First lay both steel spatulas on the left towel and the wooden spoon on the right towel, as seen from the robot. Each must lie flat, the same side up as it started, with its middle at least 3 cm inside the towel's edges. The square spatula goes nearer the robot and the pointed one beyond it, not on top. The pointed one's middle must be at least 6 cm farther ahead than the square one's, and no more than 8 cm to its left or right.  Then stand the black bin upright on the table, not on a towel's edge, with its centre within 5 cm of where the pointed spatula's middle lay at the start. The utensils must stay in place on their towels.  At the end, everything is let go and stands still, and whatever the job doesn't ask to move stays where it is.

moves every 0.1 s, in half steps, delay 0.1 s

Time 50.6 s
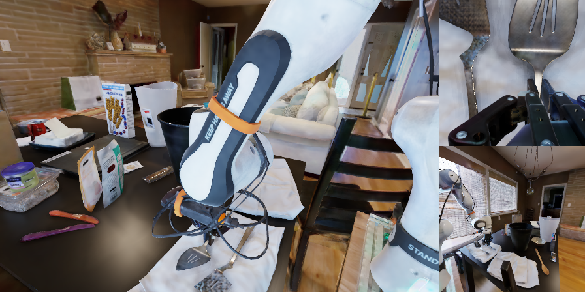C523 R496613356501600499412501548011e557459316

R480502514
R489502507
R496502501
hold
R502500496
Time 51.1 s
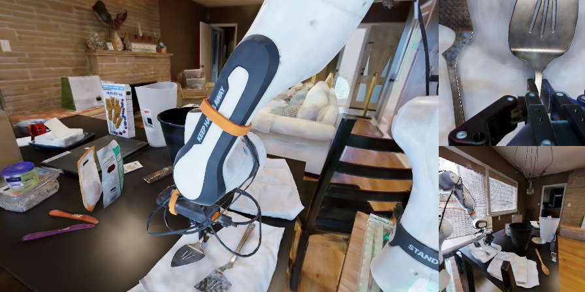C523 R493614358500600500412500548011e555461315

R502498496
R502498496
R502498496
R502498496
R502498496
R502498496
R502498496
R502496496500500498525
R502494498500500500525
R500494498500500500524
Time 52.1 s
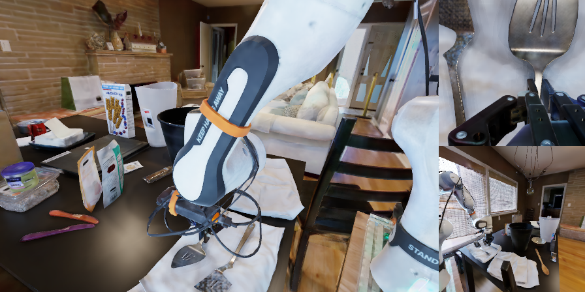C523 R494614358500600500412500548016e555461315

R500494498500500500516
R500494498500500500507
R502496498
R502496498
R502496498
R502496500
R504498500
R504498500
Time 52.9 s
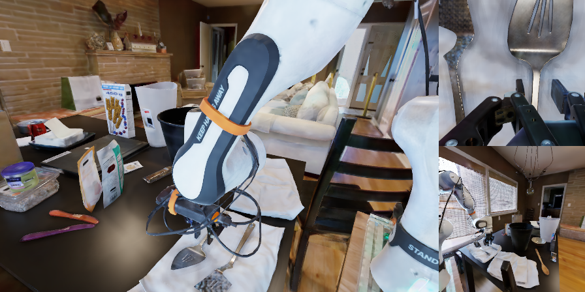C523 R493613358500600500412500548036e555460315

R504500500
R504500500
R504500500
R504500500
R504500500
R504500500
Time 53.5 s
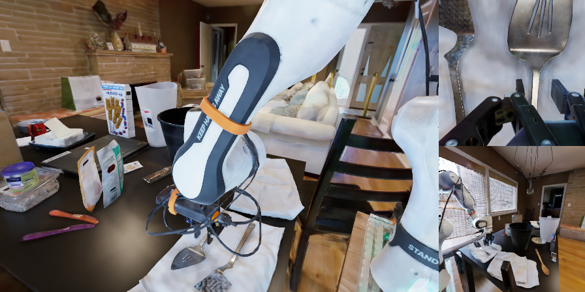C523 R493613358500600500412500548036e556460315

hold
hold
hold
hold
R500486500
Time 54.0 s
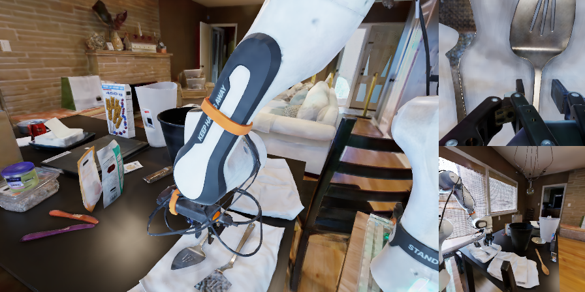C523 R494613358500600500412500548036e556460315

R500472500
R502448502
R506428503
R523420525496506501500
R543418546493512505500
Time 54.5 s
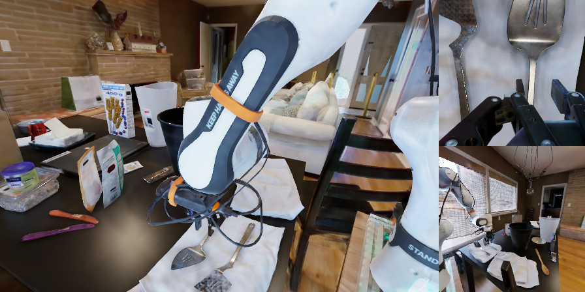C523 R494606360501600502412500548036e561457316

R557444561491518507500
R563468564491520509500
R561486564491520509500
R538494549495512507500
R531496556499510508500
